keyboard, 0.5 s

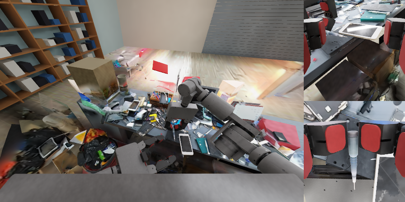R 165 719 479, -10 99 7, 99 10 -3, 2. L 85 626 282, 82 33 47, 43 21 -88, 106. Base. Camera 756, 0 66 75, 100 0 0

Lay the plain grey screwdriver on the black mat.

R> d4 f10 w1 l1 x2
